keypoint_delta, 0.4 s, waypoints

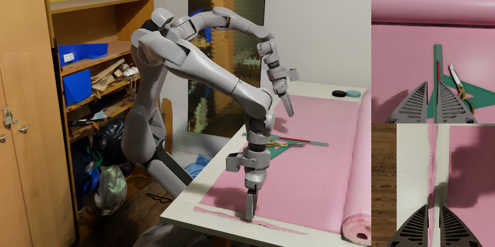R 219 791 1285, -2 100 1, 38 0 93, 27. L 508 682 2016, 37 92 -13, -34 0 -94, 23. Base. Camera 820, 0 34 94, 100 0 0

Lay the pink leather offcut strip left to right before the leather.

R494504497498500497503500505 L500500500499500496502500504
